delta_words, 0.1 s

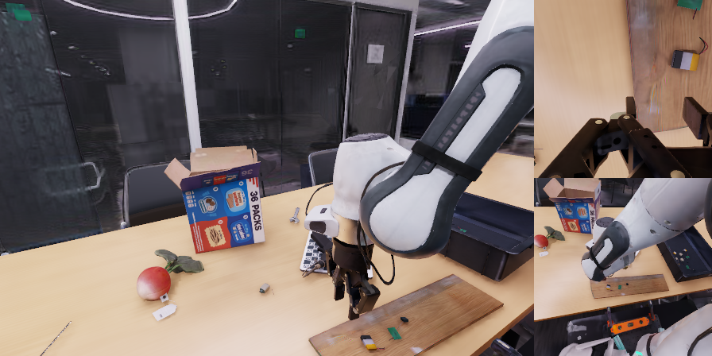R 152 420 419, 1 100 2, 31 2 -95, 50. Camera 506, -1 32 95, 100 2 0

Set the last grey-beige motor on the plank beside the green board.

R left 38 up 4 away 27 ccw 8 tipright 3
